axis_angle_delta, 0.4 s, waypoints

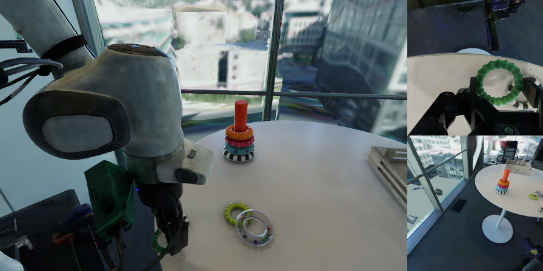R 315 -150 51, 0 1 -100, 13 99 1, 62. Camera 204 -418 428, 53 70 -48, 78 -62 -3

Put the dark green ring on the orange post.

position: 13.6 6.1 10.2; rotation: -0.53 -0.15 -0.83 0.9; gripper: 2.2
